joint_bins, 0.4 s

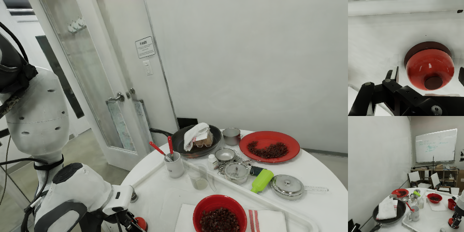R joints 1 35 7 -162 11 213 0, 373 29 25, 29 -1 -96, 6 100 1, 83. Camera 297 -453 578, 55 74 -38, 72 -65 -24

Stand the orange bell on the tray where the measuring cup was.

141 53 123 106 147 75 118 255
